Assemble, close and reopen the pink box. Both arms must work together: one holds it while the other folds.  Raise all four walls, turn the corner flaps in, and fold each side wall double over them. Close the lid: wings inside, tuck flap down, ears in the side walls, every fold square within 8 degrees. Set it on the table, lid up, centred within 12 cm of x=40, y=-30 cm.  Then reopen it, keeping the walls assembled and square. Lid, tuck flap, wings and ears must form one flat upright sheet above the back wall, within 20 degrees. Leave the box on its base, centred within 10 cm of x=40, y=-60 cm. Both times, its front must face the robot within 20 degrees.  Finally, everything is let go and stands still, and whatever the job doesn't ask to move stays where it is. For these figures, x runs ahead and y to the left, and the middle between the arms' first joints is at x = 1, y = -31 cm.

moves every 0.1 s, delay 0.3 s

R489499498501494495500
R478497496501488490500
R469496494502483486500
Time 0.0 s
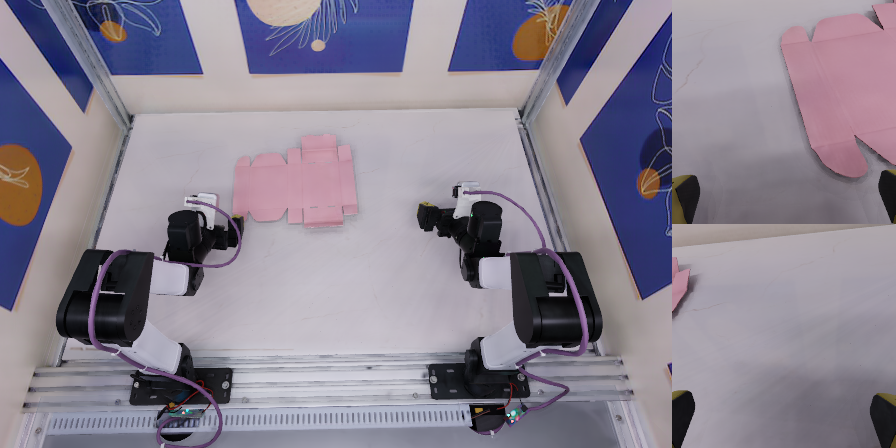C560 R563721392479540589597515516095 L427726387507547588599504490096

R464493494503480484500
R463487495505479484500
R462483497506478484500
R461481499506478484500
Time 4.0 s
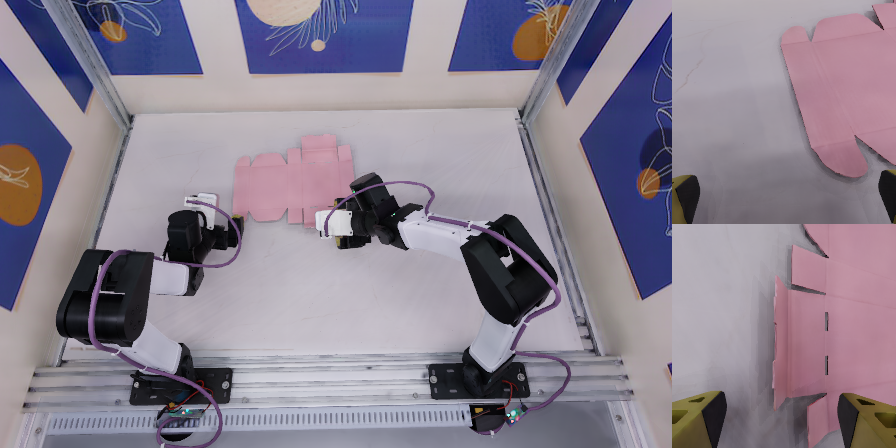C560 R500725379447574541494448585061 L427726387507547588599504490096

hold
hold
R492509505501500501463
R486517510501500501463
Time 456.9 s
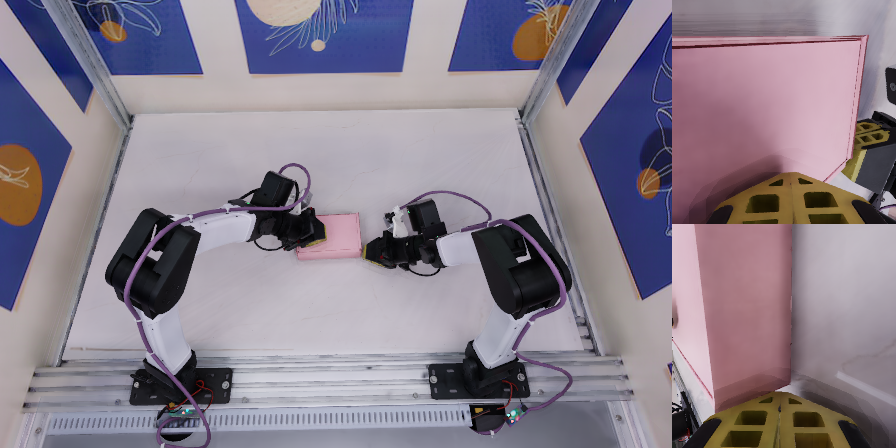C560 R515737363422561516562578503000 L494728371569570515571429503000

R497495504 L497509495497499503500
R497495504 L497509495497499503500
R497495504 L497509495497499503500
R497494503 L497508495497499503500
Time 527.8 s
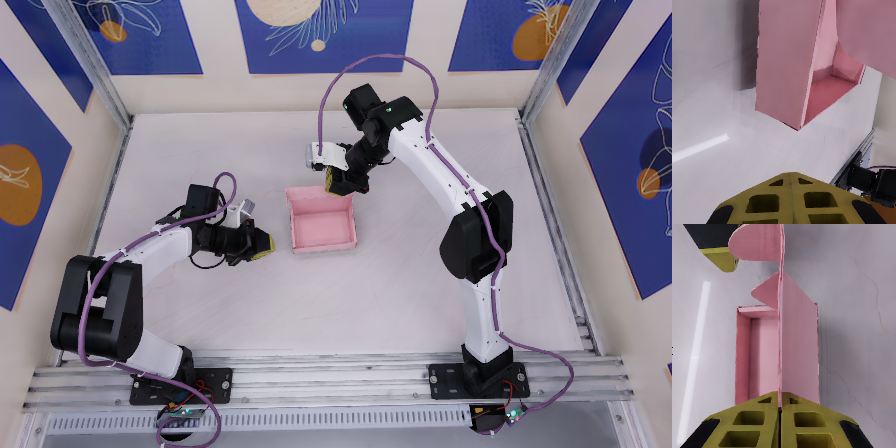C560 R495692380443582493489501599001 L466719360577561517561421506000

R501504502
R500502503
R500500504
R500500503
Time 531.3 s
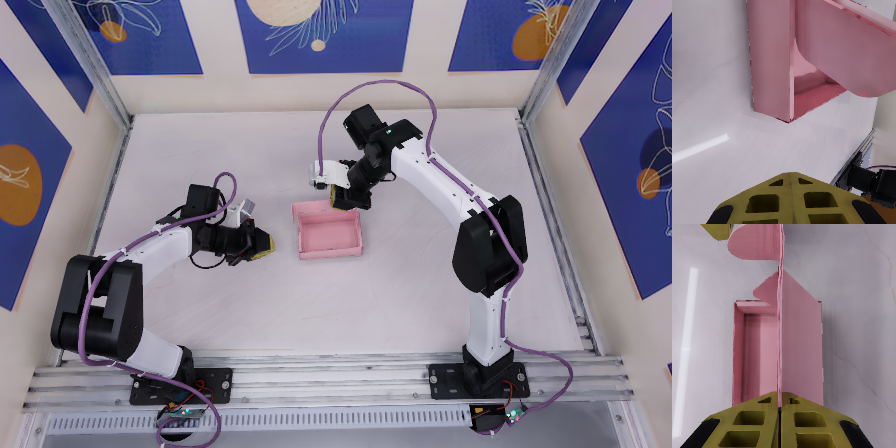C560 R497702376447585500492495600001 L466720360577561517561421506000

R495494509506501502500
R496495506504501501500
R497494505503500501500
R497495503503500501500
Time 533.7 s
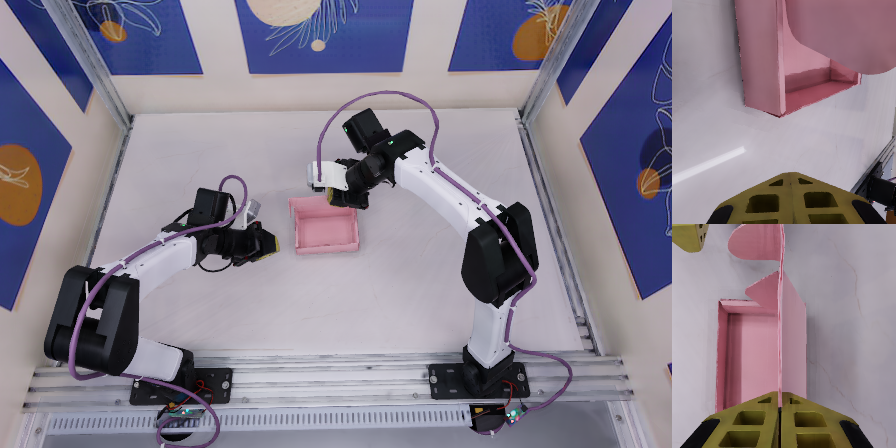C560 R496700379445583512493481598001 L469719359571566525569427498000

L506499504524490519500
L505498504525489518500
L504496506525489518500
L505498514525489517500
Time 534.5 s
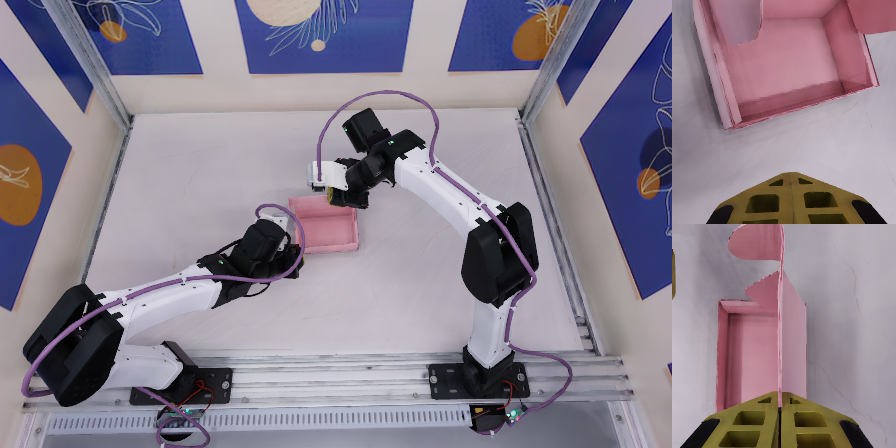C560 R496700380445583512493481598001 L480720357543570556590462478000

L511485524521493508500
L512482523520494507500
L514488520519495508500
L510490513514497506500
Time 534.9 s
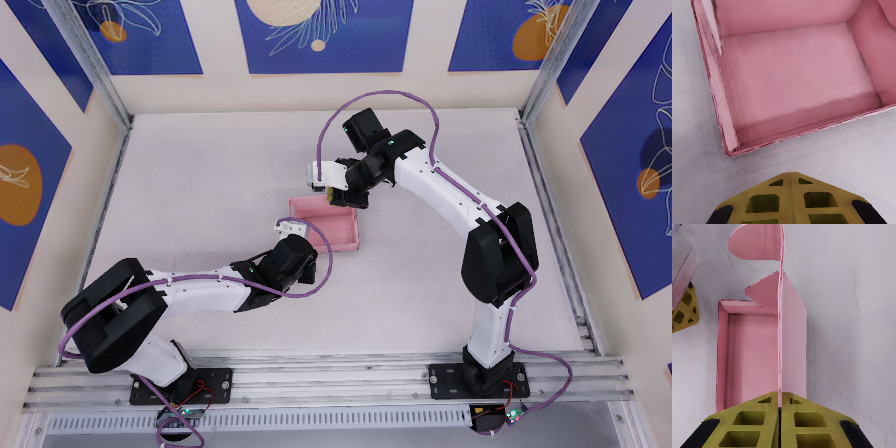C560 R496700380445583512493481598001 L483727361528567568596481480000

L507489511513497505500
L507488511512497505500
L509490510512497505500
L509492508511498505500
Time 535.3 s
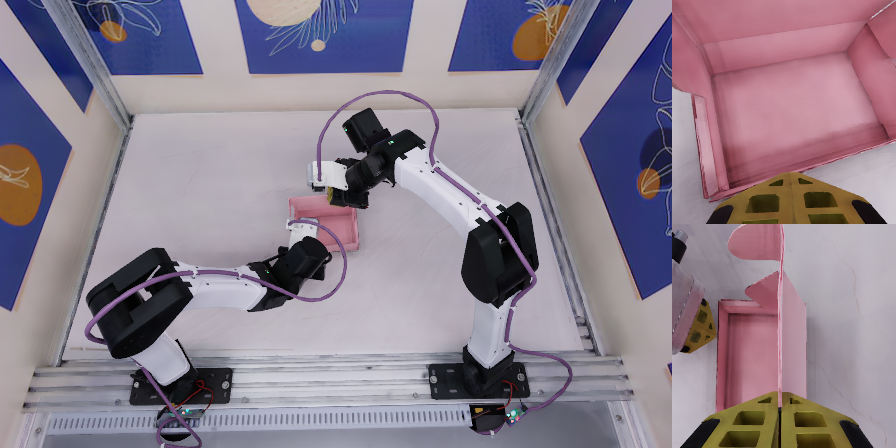C560 R496700380445583512493481598001 L486727366521561577598490481000

L508492507511498505500
L508492508511498505500
L507491506510498504500
L505491504508498503500
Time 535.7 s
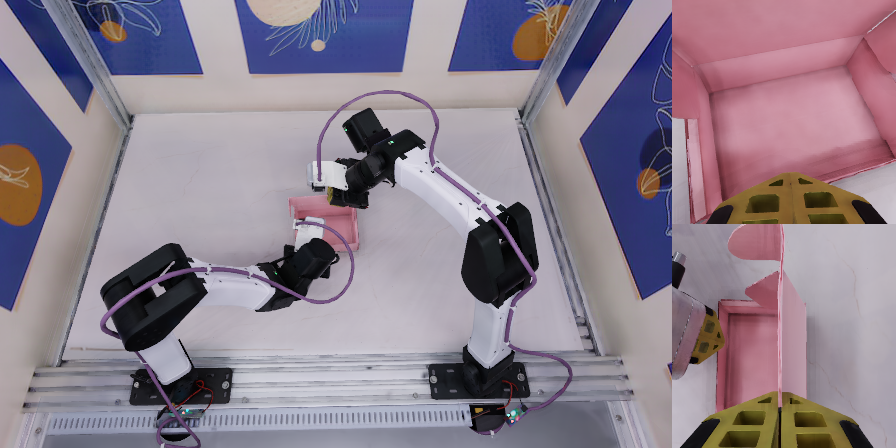C560 R496700380445583512493481598001 L488727368517556581598495482000

L503490502506498502500
L503490502505499501500
L502492501505499501500
L501494500504499502500
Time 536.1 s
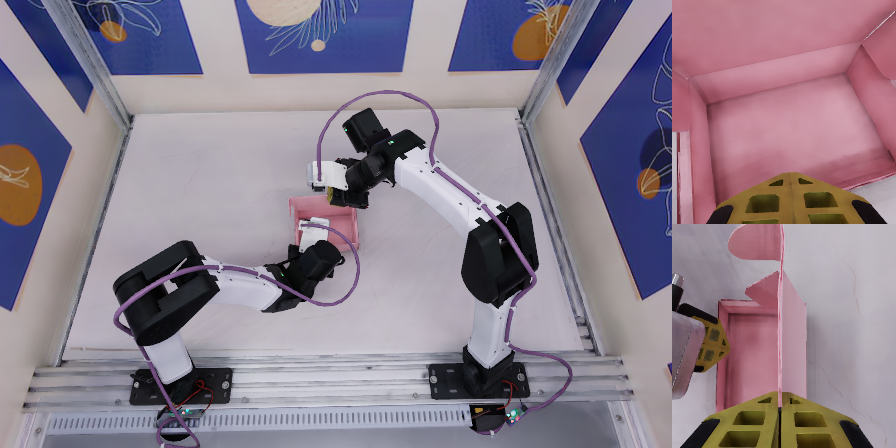C560 R496700380445583512493481598001 L490727370515553584599500483000

L501495500503499501500
L500497500
hold
hold
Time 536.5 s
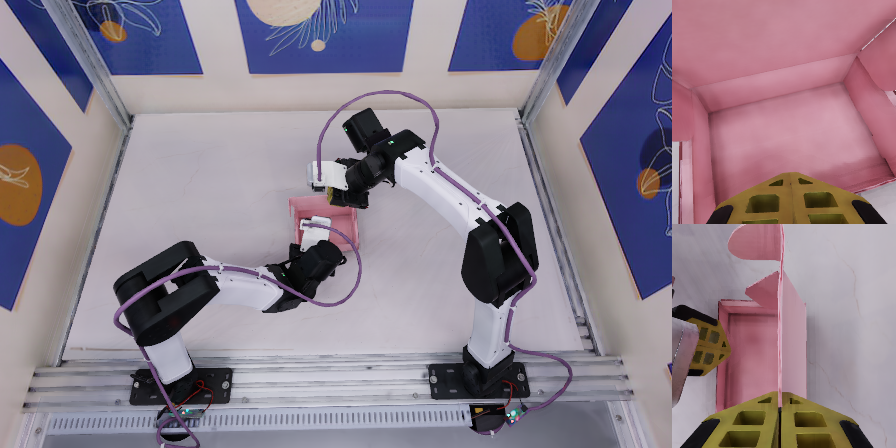C560 R496700380445583512493481598001 L490725370514550585599501484000

hold
hold
hold
L501503499499501500500
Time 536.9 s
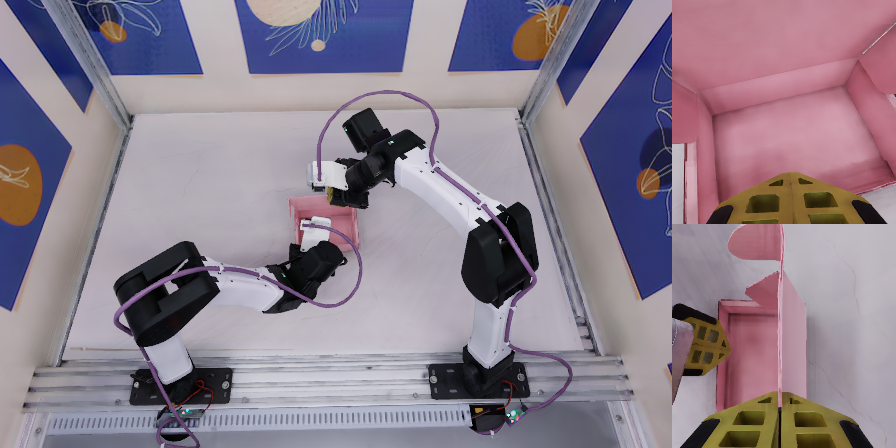C560 R496700380445583512493481598001 L490725370513549586599501484000

L500506499499502500500
L500508499
L500510498498503500500
L498514498497503500500
L497514497496503501500
L496514496496503501500
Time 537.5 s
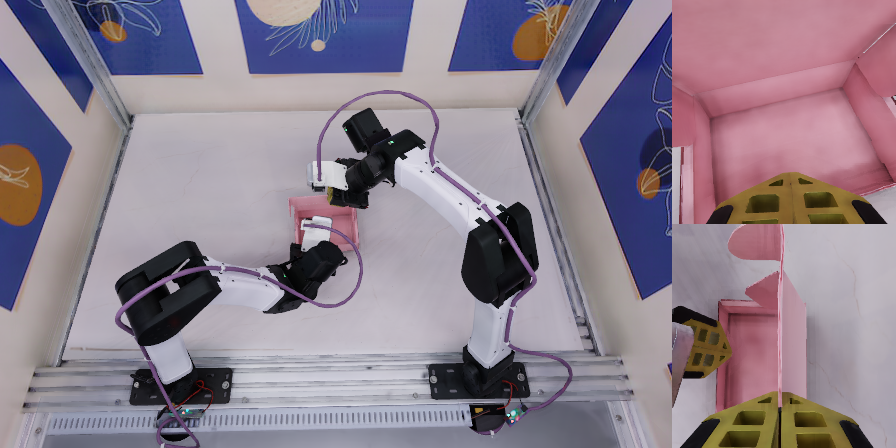C560 R496700380445583512493481598001 L491725371513548587599501484000

L496513495496503501500
L496513495496503501500
L496513495496503501500
L495513495496503502500
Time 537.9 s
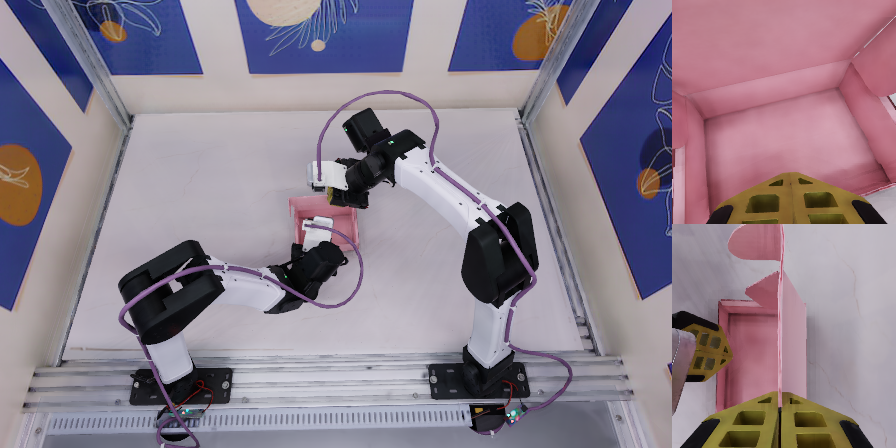C560 R496700380445583512493481598001 L492725371515548587599501483000

L495511496496502502500
L496508498
L496504500
L496503500
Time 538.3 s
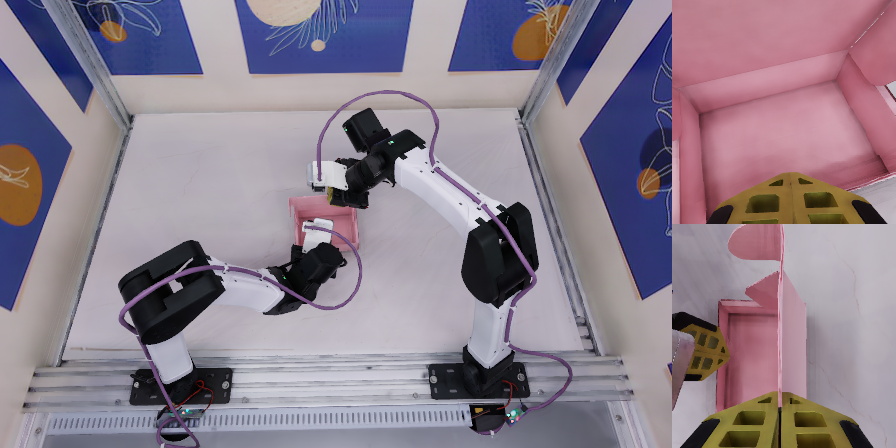C560 R496700380445583512493481598001 L492727370516550585598501481000

L497502500
L498501500
L498501500
L498501500
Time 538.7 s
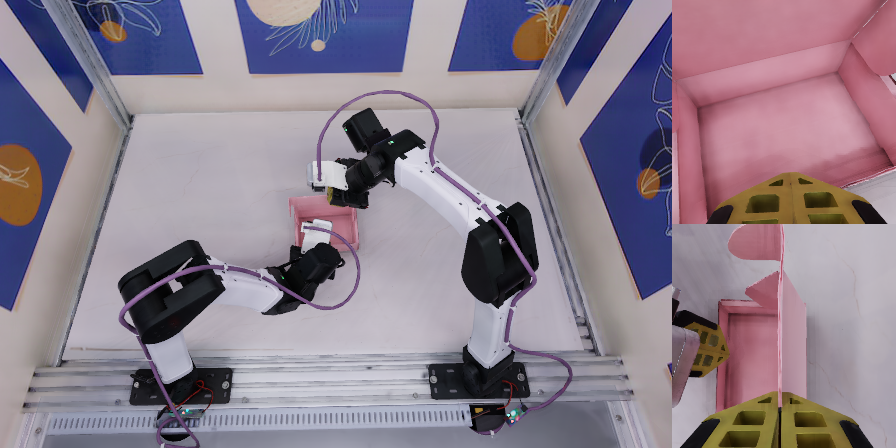C560 R496700380445583512493481598001 L491728369517551584598500480000

L498501500
L499501499
L499501499
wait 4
R500499504498500500500 L499502499
R499498509497500500500 L499502499
R499499512495500500500 L499502499
R499509512492500499500
R502521509487499497500
R504525507485499496500
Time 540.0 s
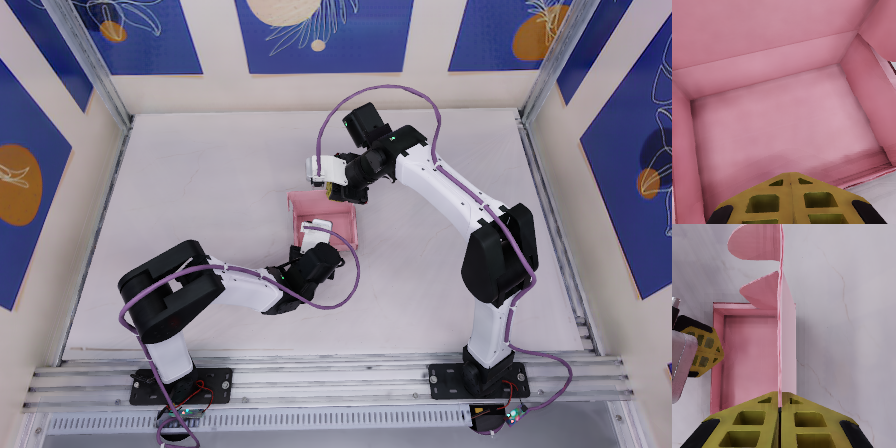C560 R495695382443581515493477597001 L490728369516552584598501480000

R504523506486498496500 L502499501
R504522504486498497500 L502499501
R504522503486497497500 L502499501
R504523501486497497500 L502498501
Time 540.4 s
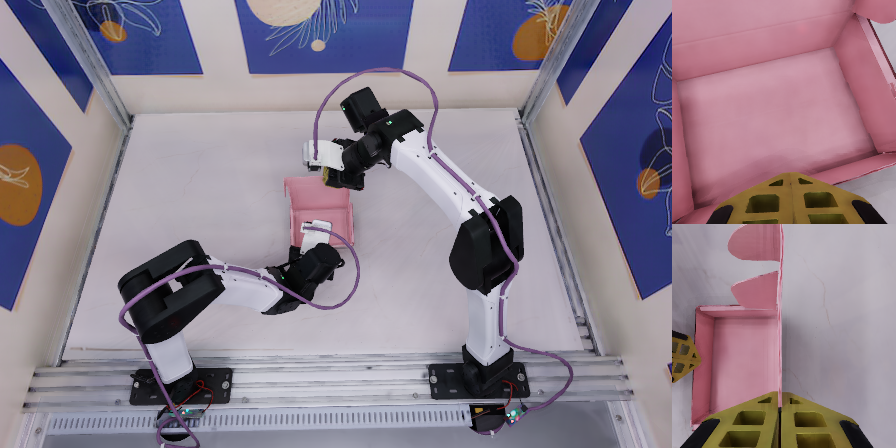C560 R493693388443581514495480598001 L490729369516552584598502480000

R504524499487497497500 L502498501
R504525497487497497500 L502498501
R504525498487497497500 L502498501
R504525500487497497500 L502497501
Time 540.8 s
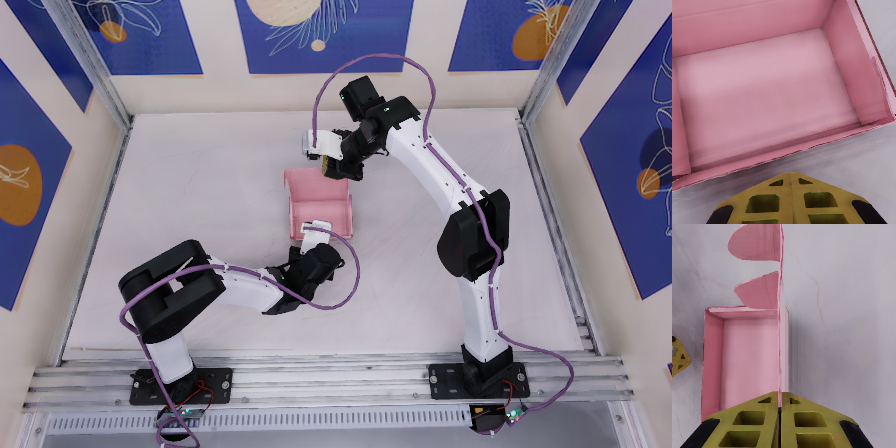C560 R493693392443582511495484599001 L490729369516552584598502480000

R505525498488498497500 L502497501
R505525494489498497500 L501497501
R505524491489498497500 L501498501
R504524492490497498500
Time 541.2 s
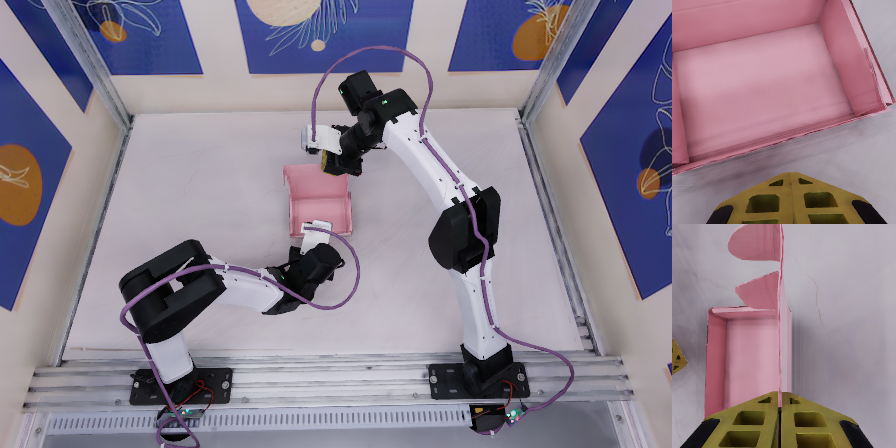C560 R492693395444582508495486599001 L490729369516552584598502480000

R504523493490497498500
R504524494491498498500
R503521495492498498500
R503514494494499498500
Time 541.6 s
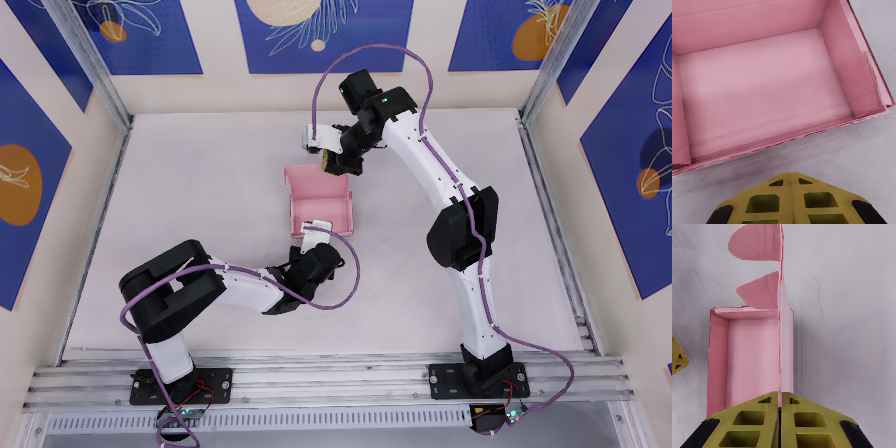C560 R493694395444582507495488599001 L491729370516552584598501480000

R502509495496499499500
R501504497
R501503498
R501503499
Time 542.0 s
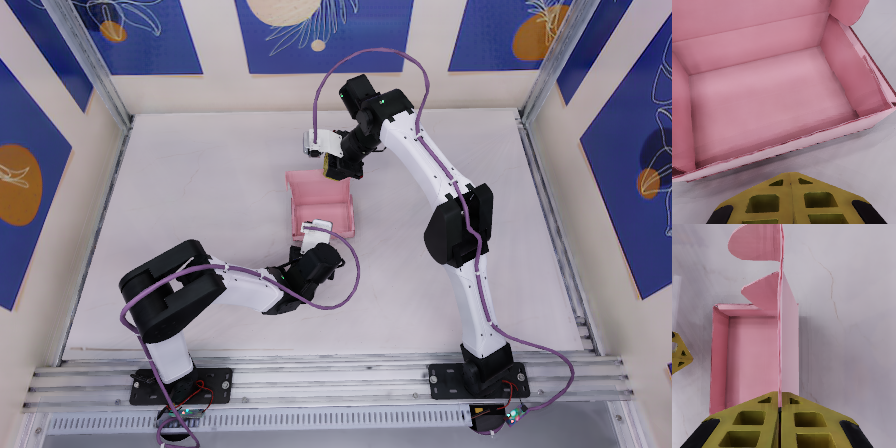C560 R493698394445583501493494600001 L491728370516552584598501480000

R501502500
hold
R500498501
R500498501
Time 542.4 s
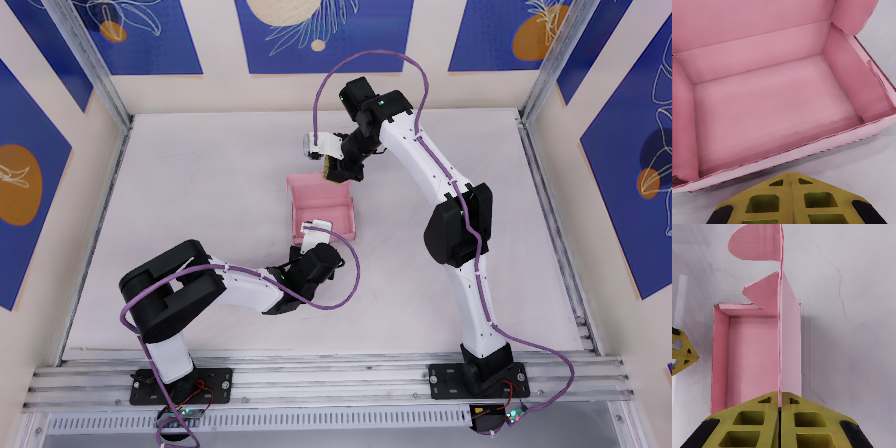C560 R494699393445584499493496600001 L491728370516552584598501480000

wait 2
L500498499499506503507
L501496498497513507507
L502494497495519510508
L503488498494522511505
L503487495494525513506
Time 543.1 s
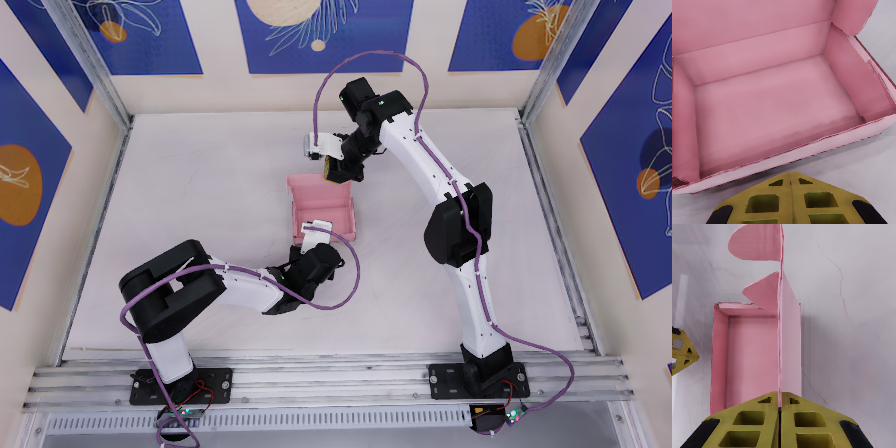C560 R494700393445584499493497600001 L491729369517552583598503478002

L504490493493526514500
L506491493492527515505
L507489493492527514500
L509485494493527513505
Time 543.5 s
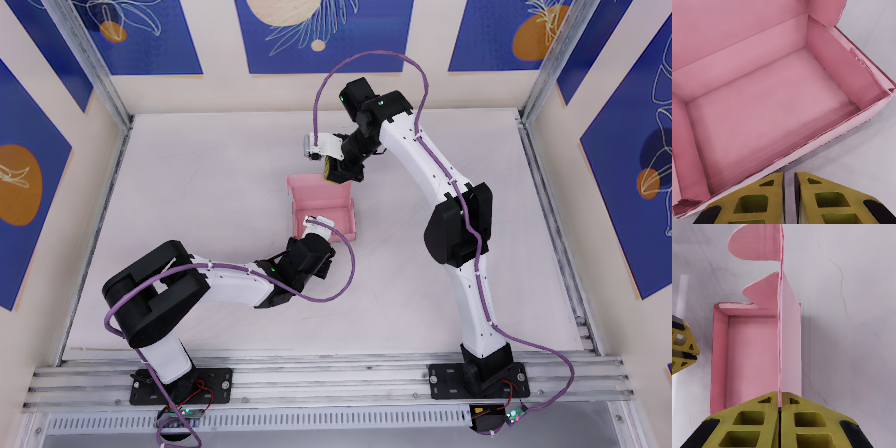C560 R494700393445584499493497600001 L490727369526558577591511461009

L508484493493527512500
L507486495493527513505
L506489497492528513500
L506491498492528513505
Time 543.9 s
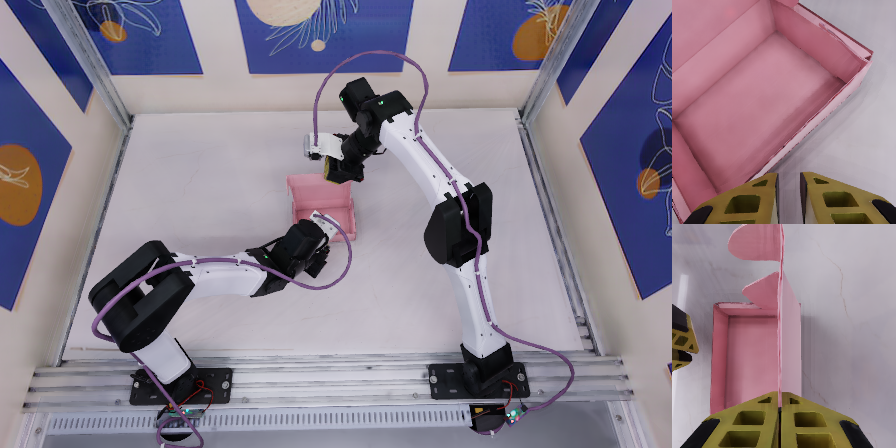C560 R494700393445584499493497600001 L490727369533568566578520441015

L506495497492528513500
L505502495490528514505
L503507494489528515500
L501507494489527515500
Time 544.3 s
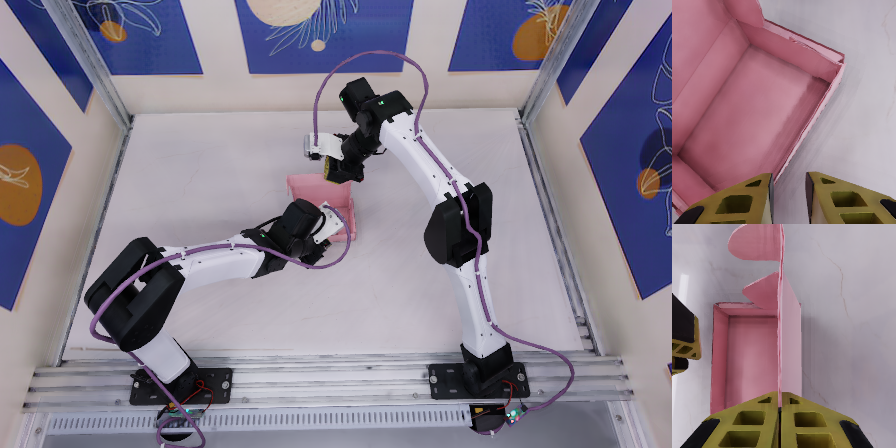C560 R494700393445584499493497600001 L492723371538574555560526424020

L501505493489527514500
L500505493490523512500
L498507493490519510500
L497508493491516508500
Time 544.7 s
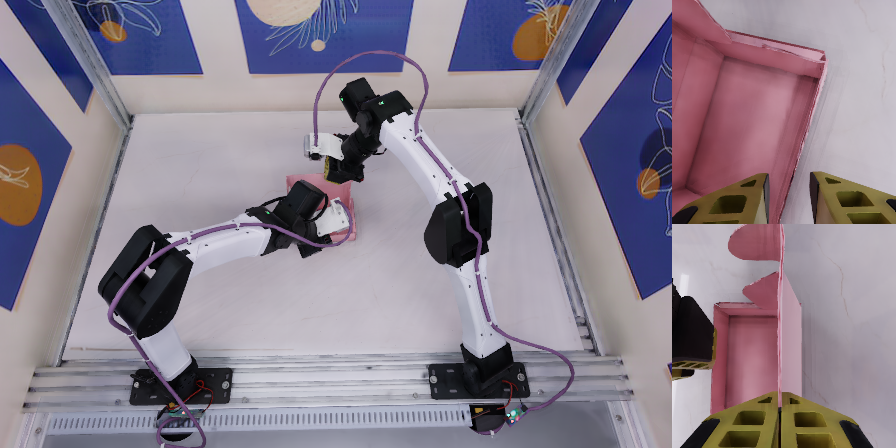C560 R494700393445584498493497600001 L493724373538583541536527411024

L497508495491514507500
L498506497492513506500
L498502496493509503500
L498500493494506502500
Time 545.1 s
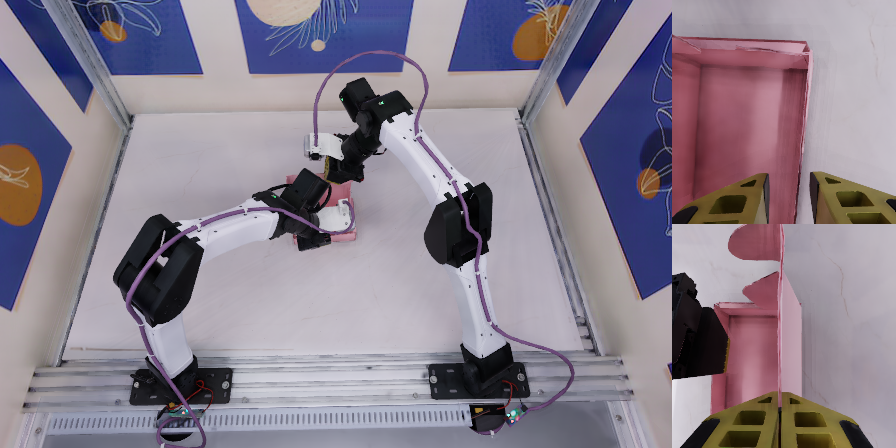C560 R494700393445584498493497600001 L493726374536588531518526405024

L499499492494504500500
L500498493494503500500
L501497493494503499500
L501497494495502499500
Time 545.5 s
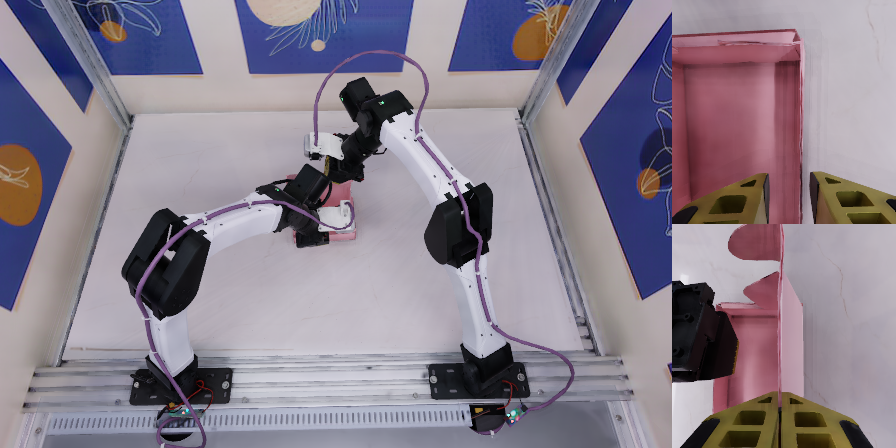C560 R494699393445584499493497600001 L493727375534590527511525404024

L500498495495502499500
L499500495496501500500
L499501497
L500501498
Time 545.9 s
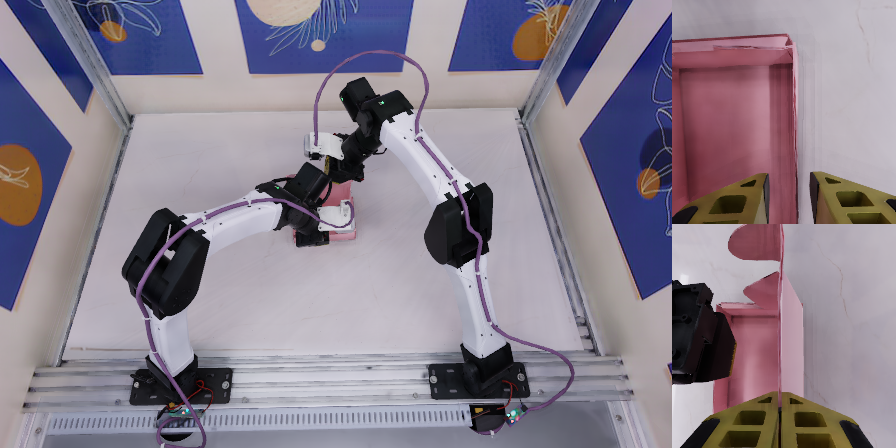C560 R494699393445584499493497600001 L493726374535591524509523403024

hold
hold
hold
hold
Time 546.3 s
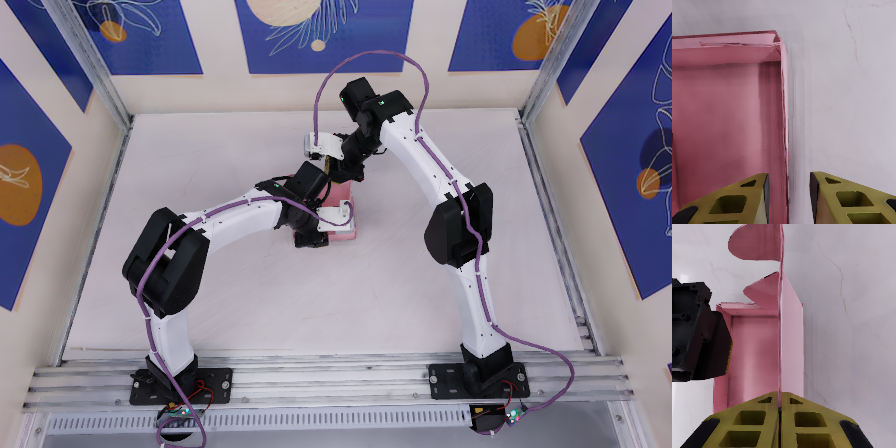C560 R494699393445584499493497600001 L493727373535591521508519402024

L503505502499501498500
L505509503498502497500
L506511504497502496500
L506507505499501496500
L508503507500502495500
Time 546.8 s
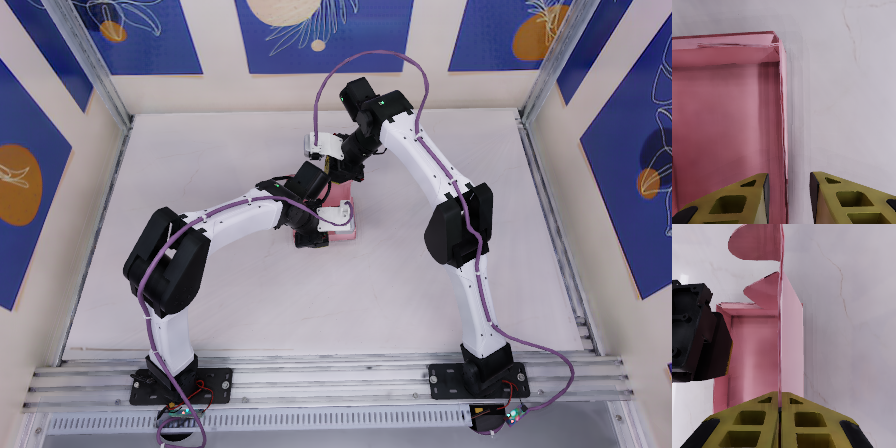C560 R494699393445584499493497600001 L493728373535592520508518402024

L510501508501502494500
L510503509501502494500
L509504508501502494500
L510504508501502494500
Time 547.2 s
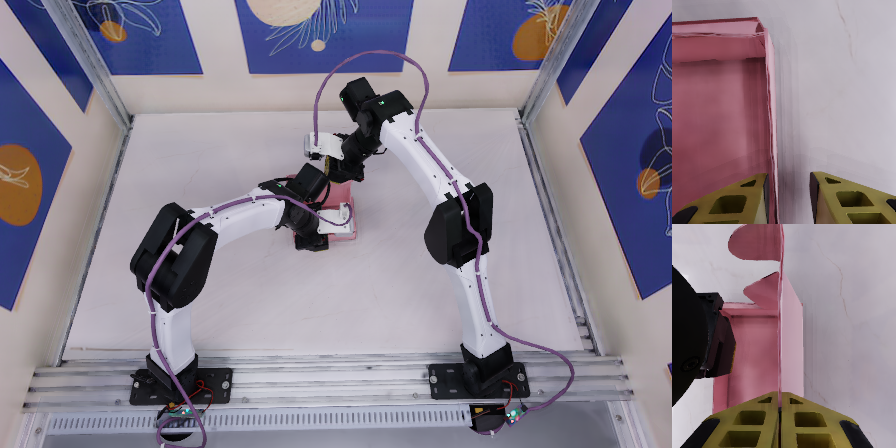C560 R494699393445584499493497600001 L493731372536592515507513401024

L509501508502501495500
L508498508502501496500
L507496507503501496495
L506496507503501496495
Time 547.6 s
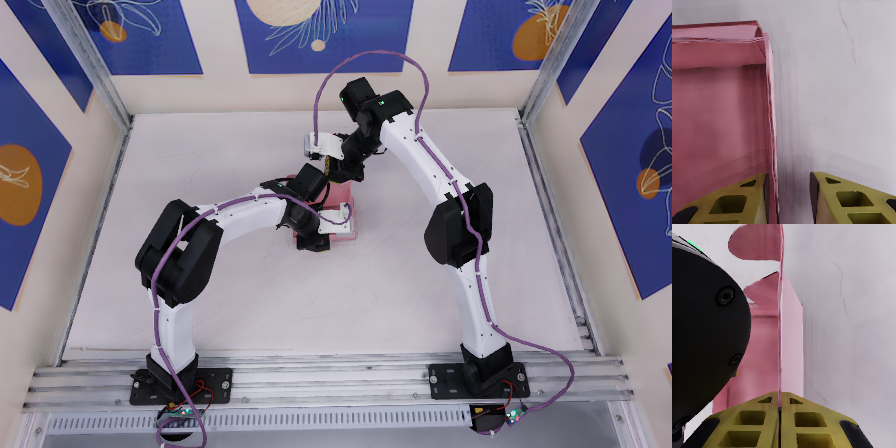C560 R494699393445584499493497600001 L494734373539591512506510401024

L505497506503500497492
L504497506503500497493
L503498505502500498495
L502499503
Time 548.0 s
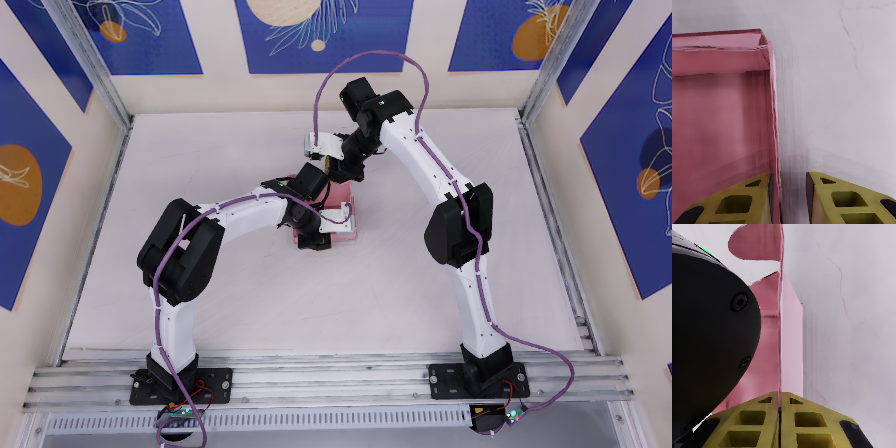C560 R494699393446584499493497600001 L495734373540591512505510401019

hold
hold
hold
L500501499500500500495
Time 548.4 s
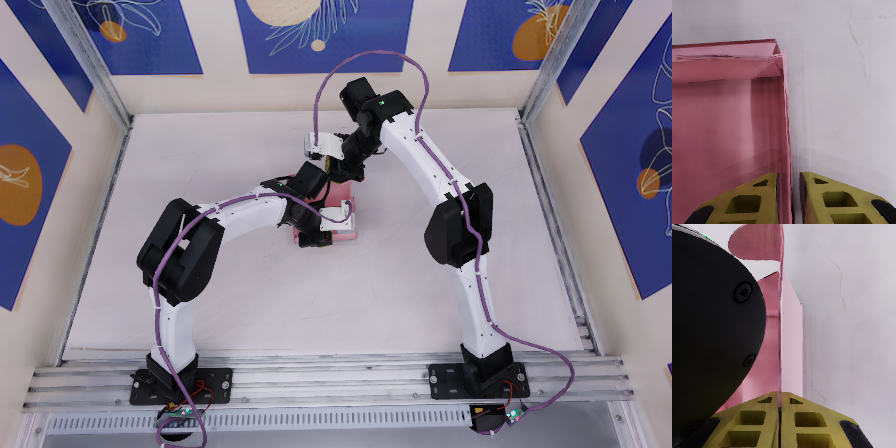C560 R494700393446584499493496600001 L496733375542590513506512401013

L500501499500500500495
hold
L499501498
L499501498
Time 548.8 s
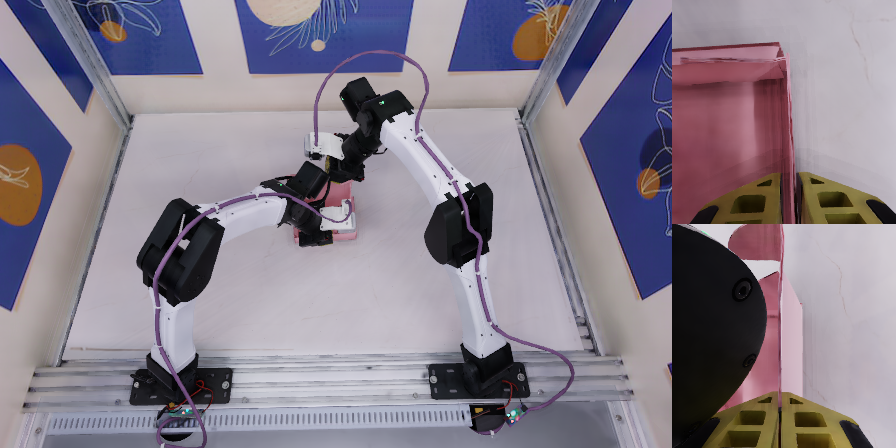C560 R494700393446584499493496600001 L496733375542589514506513401008

L499502498
L499501498
L499501498
L499502498
L499501498
L499501498
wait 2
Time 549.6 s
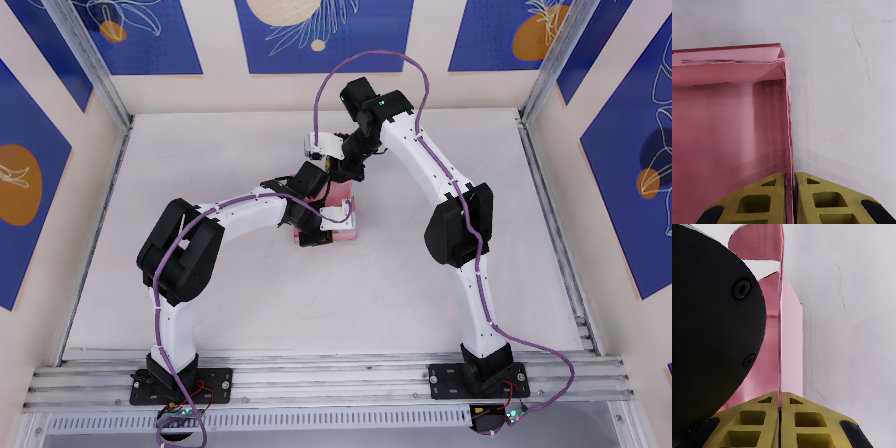C560 R494700393446584499493496600001 L496733375543589514506513401006

L500500499500500500495
L500500499500500500495
hold
hold
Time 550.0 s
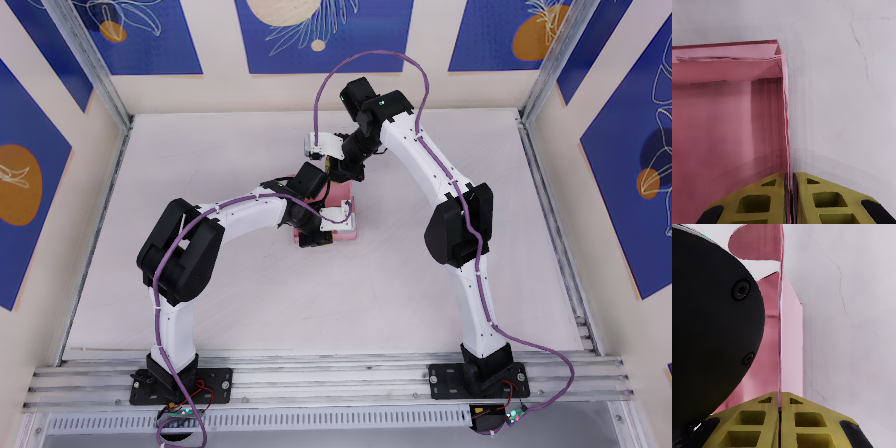C560 R494700393446584499493496600001 L496733375542589514506513401004

hold
L500499500500501500507
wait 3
L500499495
L500499490499501500500
L500500486
L500500483
L500499480497500501500
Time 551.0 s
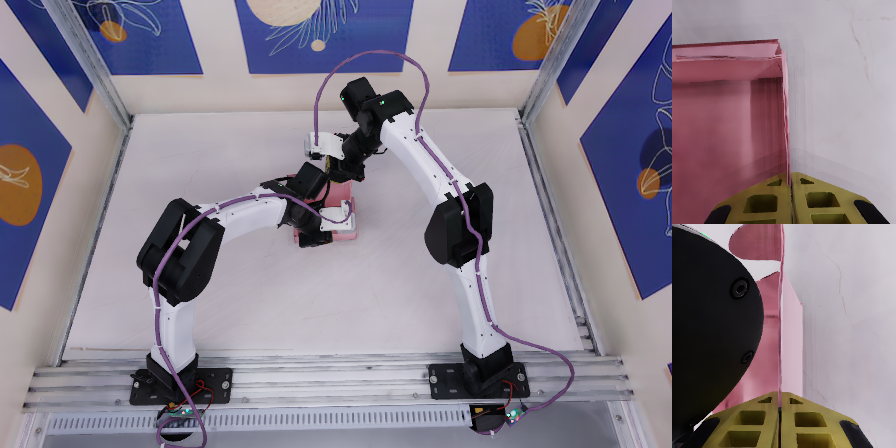C560 R494700393446584499493497600001 L496733375543589514506512401002

L501499478496500501500
R500501498 L502499478495500501500
R500501496 L502499479493500501500
R501501493499500499500 L502498479492499501500
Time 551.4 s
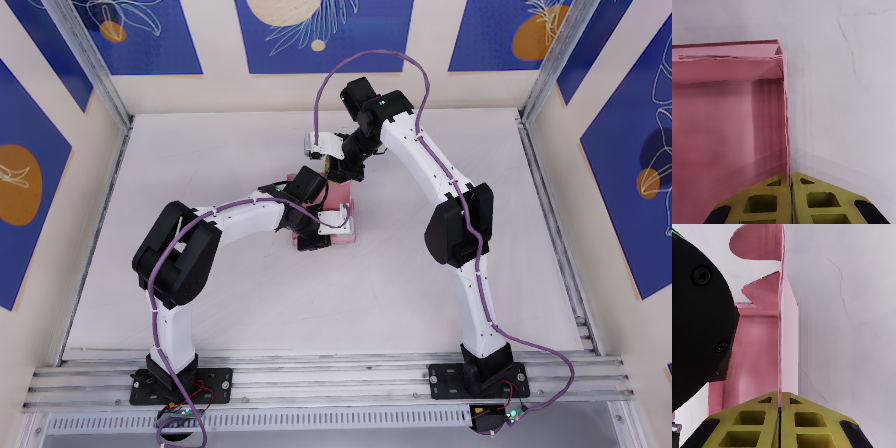C560 R494699393445583499493497600001 L495734372543589514506513401002

R501502492 L502498477491499501500
R500504493 L502498479492499500500
R499506492 L502498478491499500500
R498506491498500499500 L501498477490499500500
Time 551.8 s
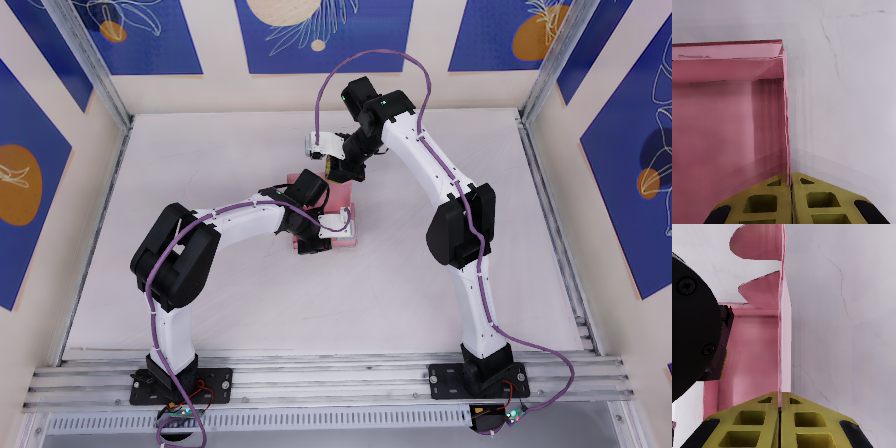C560 R494698392445583499493497600001 L496734370543589513506512401002

R498506492 L501498478490499500500
R497505491 L501498477490499501500
R497505490498500499500 L501498475489500501500
R497505491 L500498476489500501500
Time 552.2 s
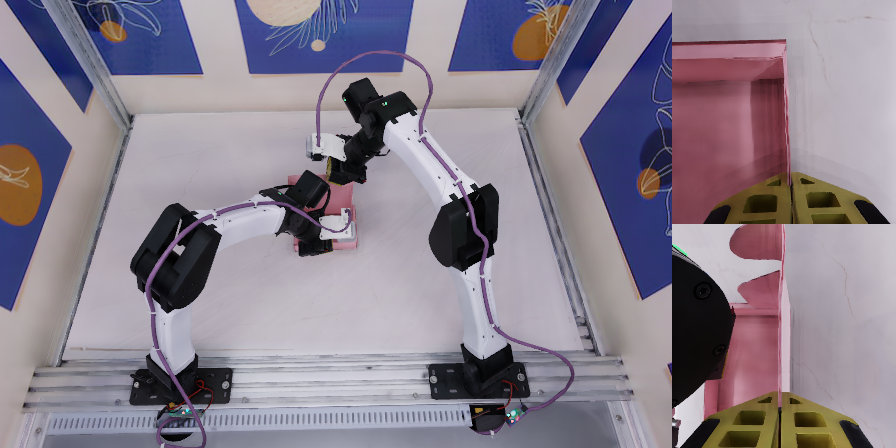C560 R495698391445583498494498600001 L496734369544589511506509401002

R497505493 L500498478490499501500
R497506495 L500498480491499501500
R497506496 L500498482492499501500
R497506496 L500498482493499501500
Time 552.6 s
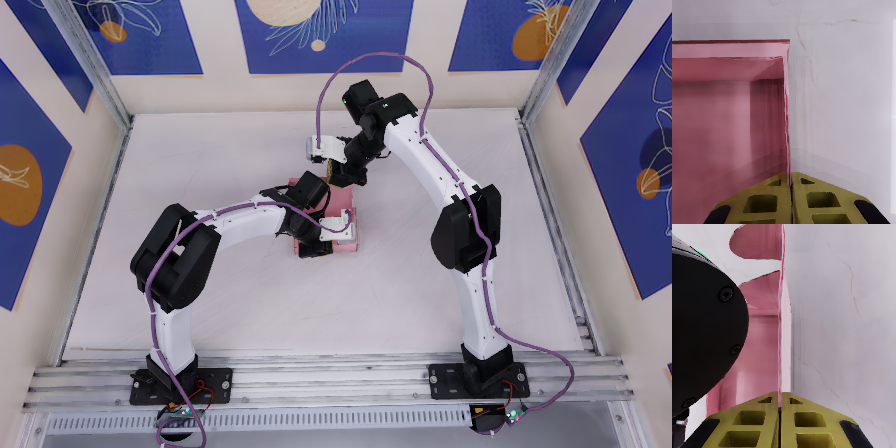C560 R495698389445584498494499600001 L496734367544589508506506400002

R497506496 L500498483493499501500
R497505497 L500498485494499501500
R497502498 L499498491497500502500
R497500499 L499498497
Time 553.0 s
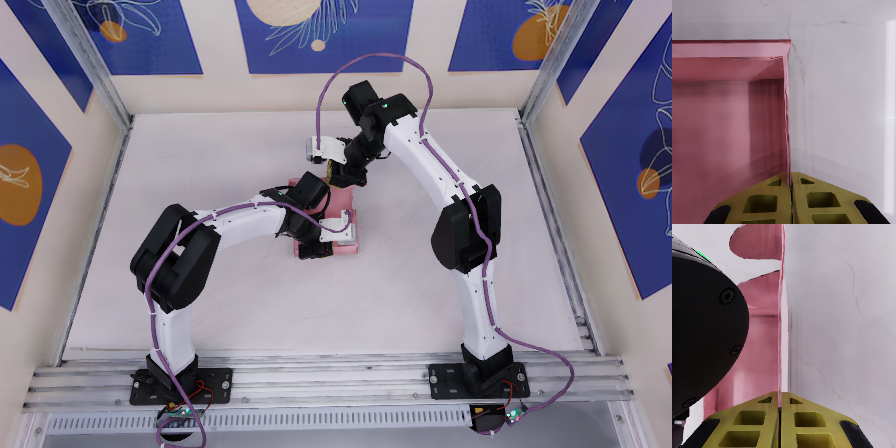C560 R495698389445584497494499600001 L497734365544589505506503400002

L500498501
L500498503
L501498504
L501498505
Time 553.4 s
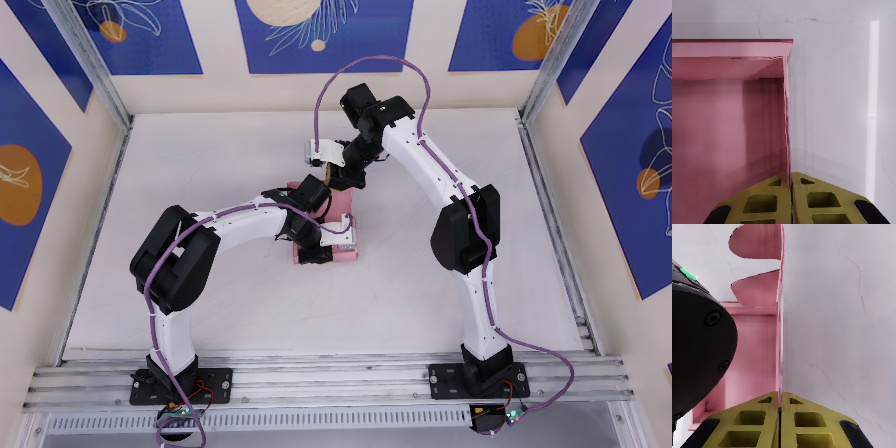C560 R495699388446584496493500600001 L496734361543590500506497400002

L501498505
L501498505
L501498505
L501498504
L501498504
L501498503501500500521
L501498503501500499521
L501498503501500499513
R504502500 L500498504
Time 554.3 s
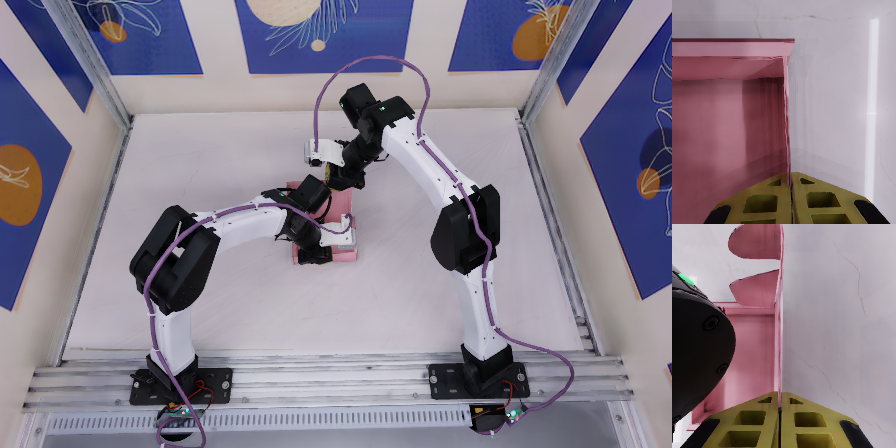C560 R494699388445584497493499600001 L496734361542591500506497400005

R505502500 L500498504
R504502500 L500498504
R504502500 L500498504
R504502500 L500498503
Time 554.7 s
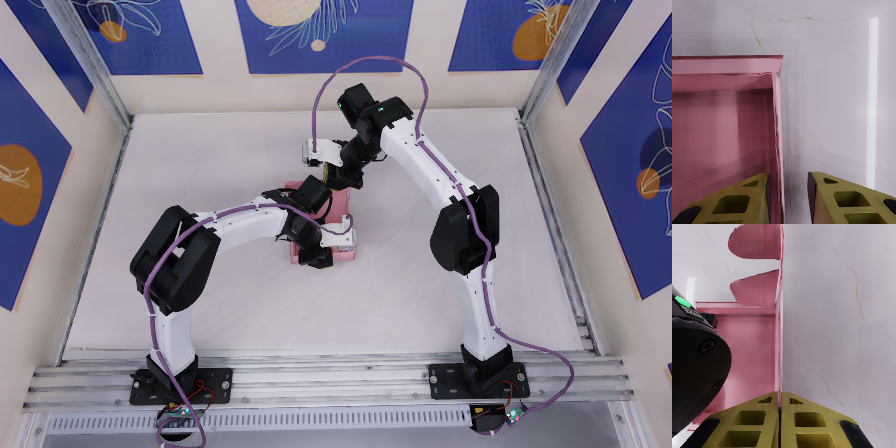C560 R493699388445583497493499600001 L496733361542591500505497400022

R503502499 L493484501
R502502499 L486469499
R502501499 L482466495503491500500
R502501499 L480472490504483500500
R502500499 L478487484503476501500
R502500499 L477501483502472502500
L482503486503470502505
